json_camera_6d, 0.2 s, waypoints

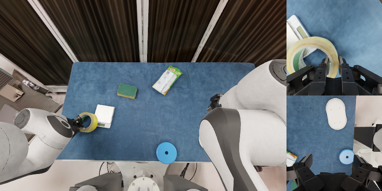R 245 95 544, 2 40 92, -3 92 -40, 85. L -334 170 795, 16 29 94, -67 73 -11, 18. Camera 846, 0 -38 -92
{"right": {"position": [0.245, 0.095, 0.544], "rotation": [0.999, 0.020, -0.031, -0.031, 0.917, -0.397], "gripper": 0.085}, "left": {"position": [-0.334, 0.170, 0.795], "rotation": [0.722, 0.617, -0.312, -0.672, 0.732, -0.109], "gripper": 0.018}}

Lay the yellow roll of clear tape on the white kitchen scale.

{"right": {"position": [0.245, 0.095, 0.544], "rotation": [0.999, 0.020, -0.031, -0.031, 0.917, -0.397], "gripper": 0.085}, "left": {"position": [-0.335, 0.170, 0.798], "rotation": [0.718, 0.622, -0.313, -0.679, 0.725, -0.117], "gripper": 0.000}}
